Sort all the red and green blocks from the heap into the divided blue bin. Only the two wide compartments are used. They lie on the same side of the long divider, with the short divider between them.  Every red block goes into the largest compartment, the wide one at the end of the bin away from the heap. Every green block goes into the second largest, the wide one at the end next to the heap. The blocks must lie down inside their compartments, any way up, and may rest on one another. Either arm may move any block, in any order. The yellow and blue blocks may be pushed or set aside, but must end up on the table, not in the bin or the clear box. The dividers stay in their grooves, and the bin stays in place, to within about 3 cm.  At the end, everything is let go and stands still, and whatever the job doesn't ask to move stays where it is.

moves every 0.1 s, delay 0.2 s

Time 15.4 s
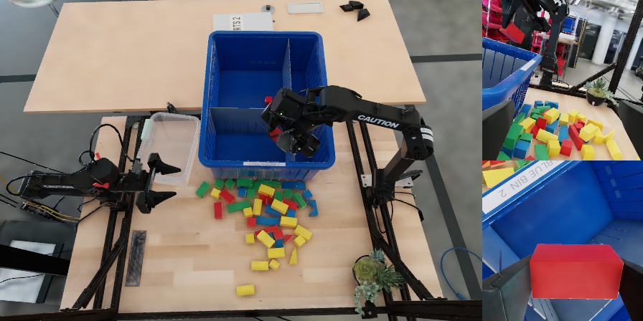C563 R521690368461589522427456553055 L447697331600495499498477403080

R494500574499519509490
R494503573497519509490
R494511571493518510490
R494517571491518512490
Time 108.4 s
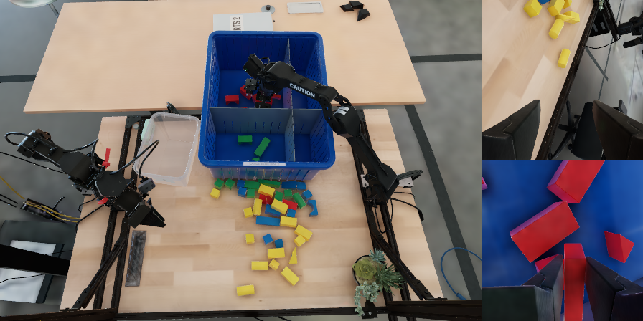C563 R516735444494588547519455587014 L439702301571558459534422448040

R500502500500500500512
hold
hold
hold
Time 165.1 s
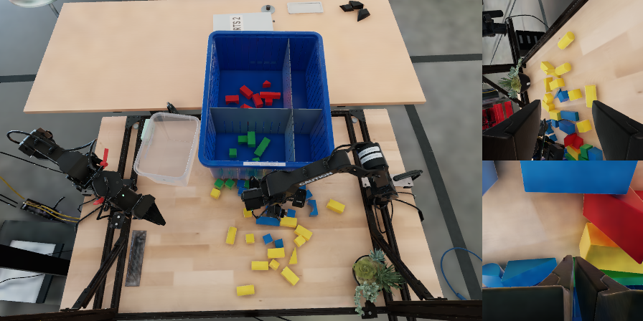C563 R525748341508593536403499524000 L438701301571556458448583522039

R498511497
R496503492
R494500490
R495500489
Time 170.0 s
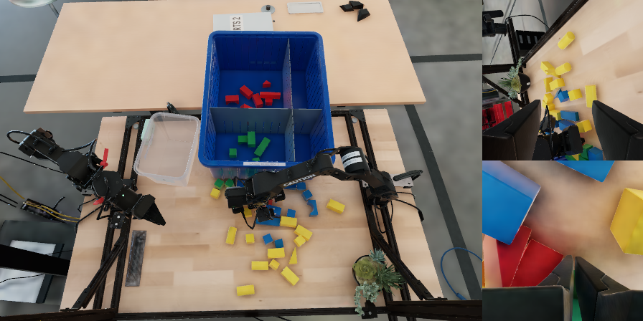C563 R506754335493598520404499472000 L438701301571556458448583522039

R518501504
R518500503
R518500501
R518501500
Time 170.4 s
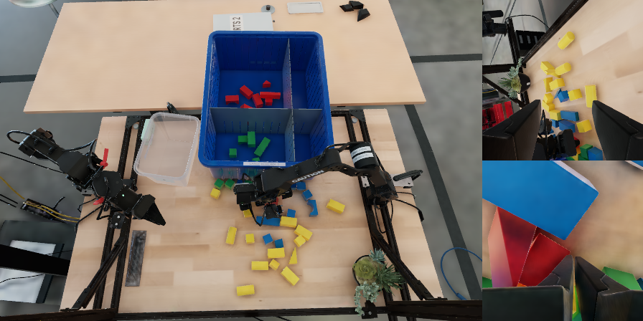C563 R513754338493598520404499472000 L438701301571556458448583522039

R509488497
R501473495
R498467494500500500540
R501470494500500500540
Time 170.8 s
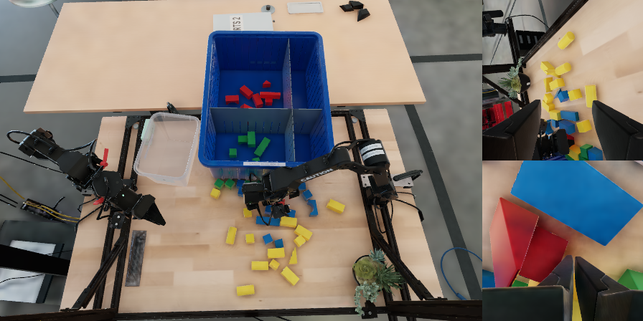C563 R517751337493598520404499471000 L438701301571556458448583522039

R501483497500500500531
R500495499500500500511
hold
hold
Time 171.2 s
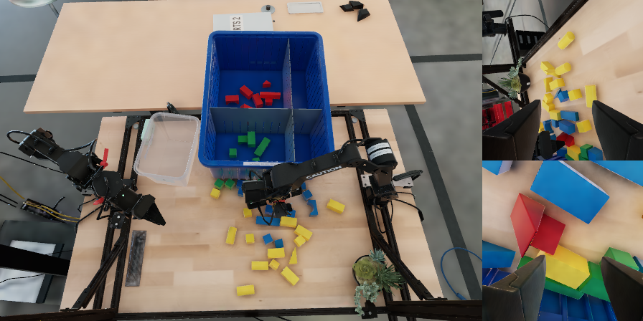C563 R518741335493598520404499471040 L438701301571556458448583522039

hold
R499499497496509502460
R498497493492518504460
R503499490488528502473
R507501490485532500493
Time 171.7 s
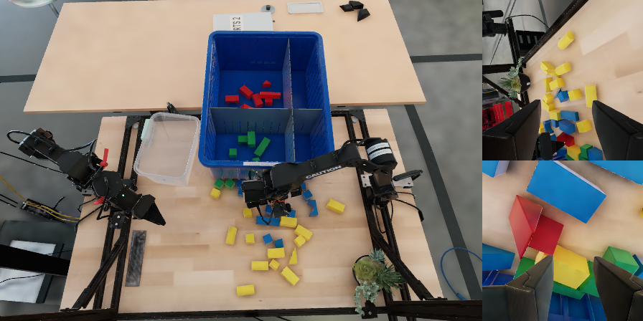C563 R517741335493598518402497479018 L438701301571556458448583522039

R510504493487527498500
R511506496490519497500
R506504497495509498500
R503502499498503499500
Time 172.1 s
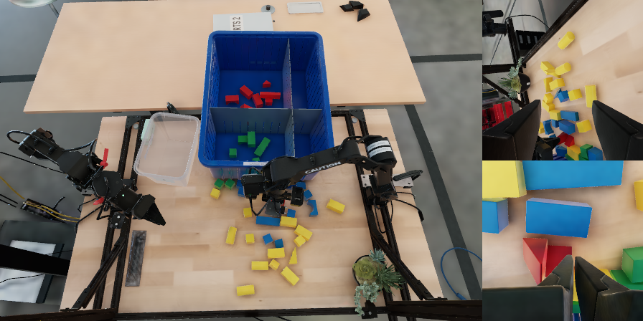C563 R520742332498600503402497518000 L438701301571556458448583522039

hold
hold
hold
hold
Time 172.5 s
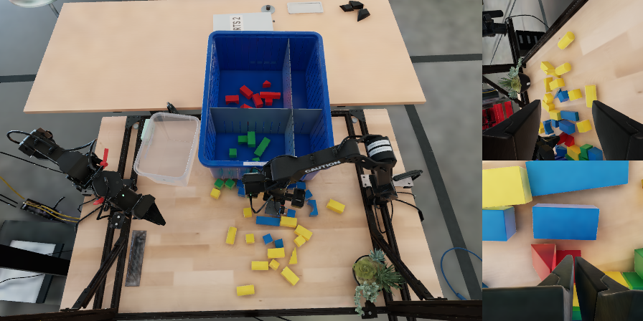C563 R521742331499600500403499523000 L438701301571556458448583522039

R502507499
R505515499
R504521500
R501521500
R500519500
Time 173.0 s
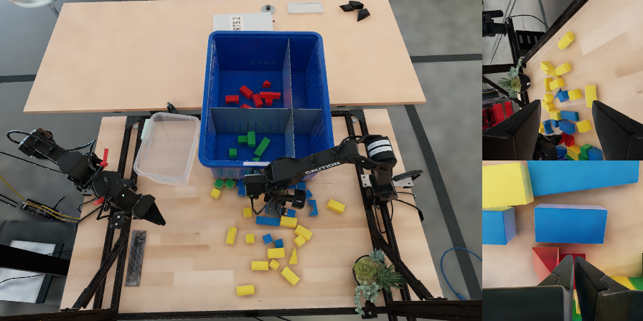C563 R522746331499600500403499523000 L438701301571556458448583522039

R499518500
R506511498
R514504496
R517501494
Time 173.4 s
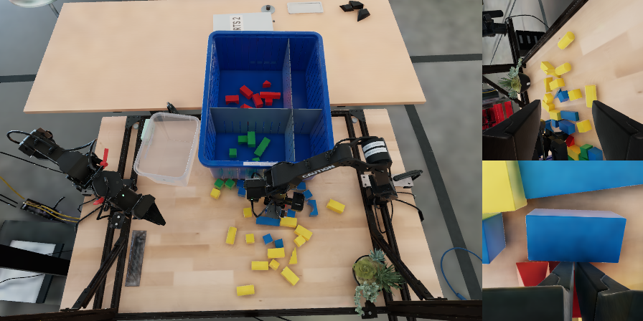C563 R523753331499600500403499523000 L438701301571556458448583522039

R517500494
R516500495
R517500496
R509487498
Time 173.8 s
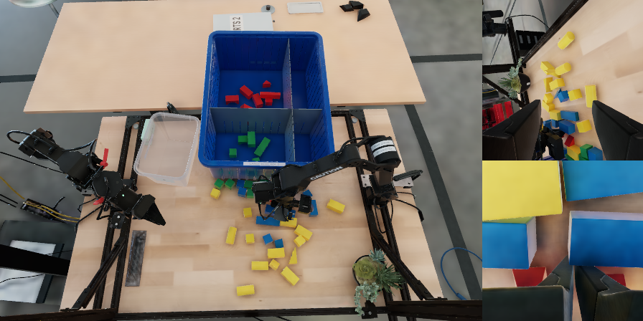C563 R529754329499600500403499523000 L438701301571556458448583522039

R500474500
R497467500500500500540
R499470500500500500540
R500483501500500500531
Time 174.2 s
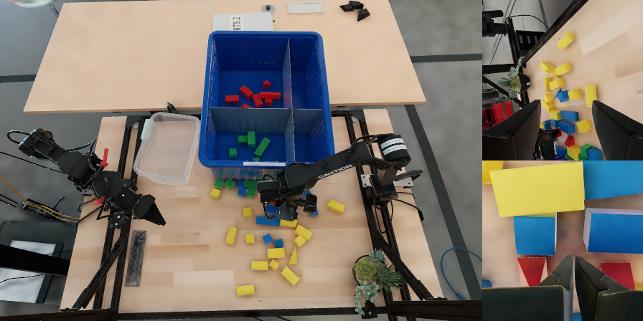C563 R532747328499600500403499523005 L438701301571556458448583522039

R500494500500500500511
hold
hold
hold
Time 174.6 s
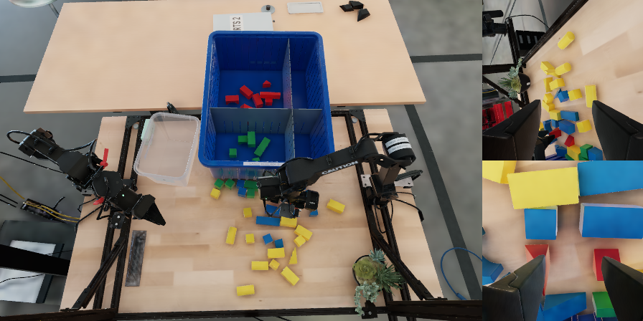C563 R532741328499600500403499523040 L438701301571556458448583522039

R490499508506499499500
R480498515512497497500
R477497519513498497500
R482498517510500497500
R490499509505501499500
R497500503
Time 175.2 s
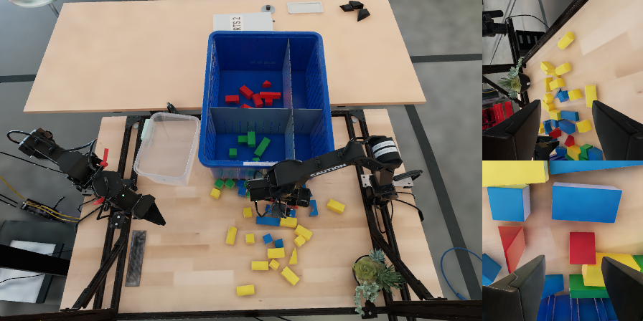C563 R525741334502599514402499520040 L438701301571556458448583522039

hold
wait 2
R500510501
R501520503
R501525504
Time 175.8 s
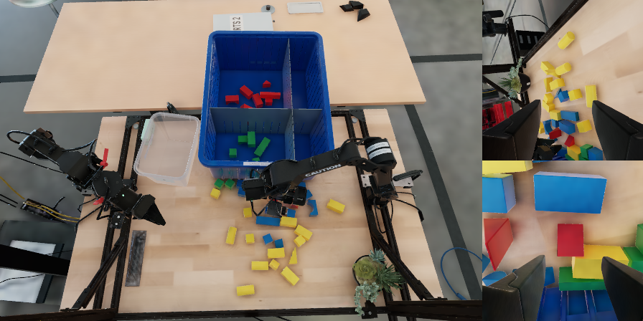C563 R523741335502598517402499521040 L438701301571556458448583522039

R500525504
R502523504
R501520504
R500510502500500500473
